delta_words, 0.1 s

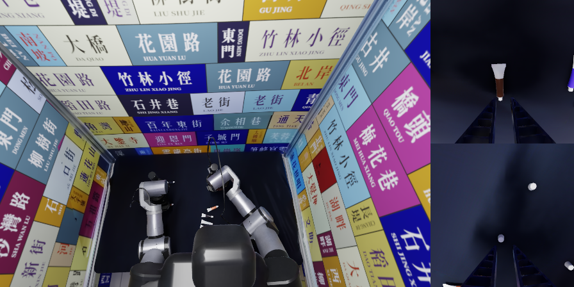R 1 1271 420, -9 98 20, 91 0 41, 23. L -288 1269 332, 0 100 1, -23 -1 97, 21. Camera 1314, -1 87 49, 100 1 0

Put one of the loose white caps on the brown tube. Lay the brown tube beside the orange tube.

R left 2 down 2 tipnear 1 close 1 L away 2 tipnear 1 ccw 1 close 1
